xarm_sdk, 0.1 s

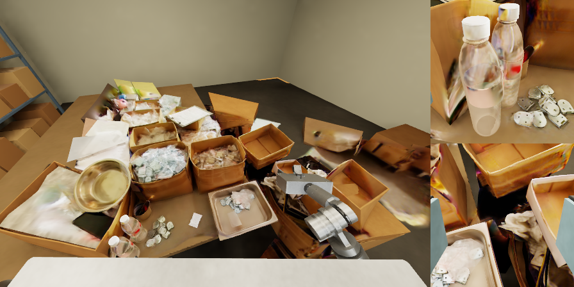R 467 -306 369, 83 0 -55, -1 -100 -2, 62. L 166 318 233, 86 46 -23, 48 -88 0, 82. Base. Camera 72 -1 880, 76 1 -65, 1 -100 -1
right.set_servo_cartesian([467.1, -306.2, 369.3, -178.3, -56.5, -2.1])
right.set_gripper_position(643)
left.set_servo_cartesian([166.4, 318.4, 232.8, 179.6, -76.7, 28.8])
left.set_gripper_position(850)
base.move(0.0, 0.0, 0.0)

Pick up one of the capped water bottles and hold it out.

right.set_servo_cartesian([452.9, -258.2, 369.3, -176.4, -57.9, 8.7])
right.set_gripper_position(626)
left.set_servo_cartesian([166.9, 332.2, 193.7, 178.8, -78.0, 31.2])
base.move(-0.2, 0.0, 0.0)
